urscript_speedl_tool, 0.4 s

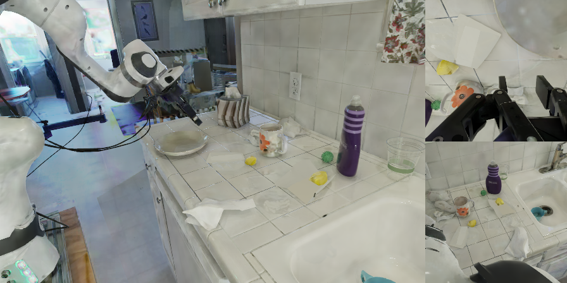R -84 334 941, 57 82 2, -27 16 95, 39. Camera 460, -3 41 91, 100 8 0

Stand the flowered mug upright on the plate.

speedl(in_tool([-0.223, -0.104, 0.103, -0.10, 0.19, 0.24]), a=5)
rq_move(142)
